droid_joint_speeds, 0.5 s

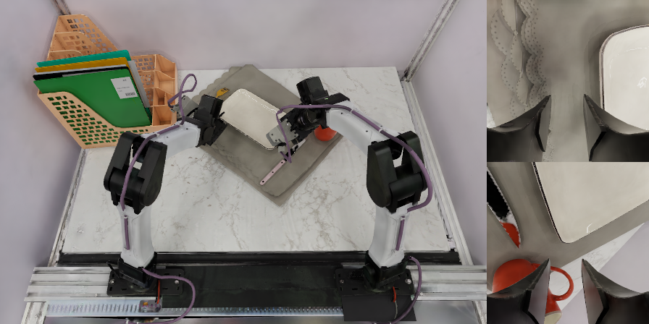R joints 20 114 89 -38 -10 -107, 464 -127 91, 35 34 -87, 66 57 49, 36. L joints -23 116 76 -12 -19 -67, 472 135 40, 66 8 -75, 61 -65 46, 35. Camera -161 20 950, 49 2 -87, 0 -100 -2

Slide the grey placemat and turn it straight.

[0.03, -0.18, -0.14, 0.15, 0.18, 0.75, 0.58, -0.03, 0.05, 0.15, -0.32, 0.08, 0.61, 0.58]
